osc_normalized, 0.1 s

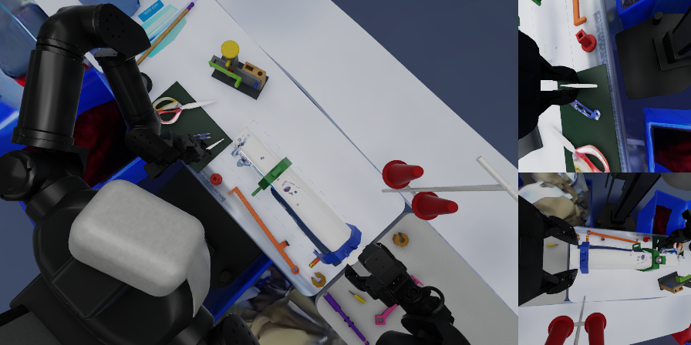R 329 -370 288, 1 26 -96, 100 -3 0, 61. L 242 164 15, 26 -6 -96, 21 98 0, 9. Camera 263 -78 1104, 5 5 -100, 71 -70 0

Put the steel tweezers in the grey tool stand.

[0.000, 0.000, 0.000, 0.000, 0.000, 0.000, -0.34, 0.000, 0.001, 0.032, 0.000, 0.000, 0.000, 1.00]
